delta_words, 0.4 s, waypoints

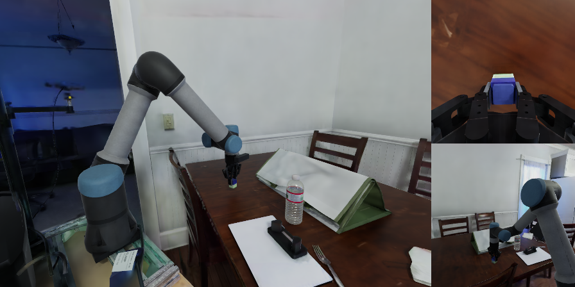R 73 417 906, 0 100 0, -70 0 -72, 29. Camera 485, -1 22 98, 100 5 0

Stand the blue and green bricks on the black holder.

R right 106 up 70 near 157 cw 12 close 29
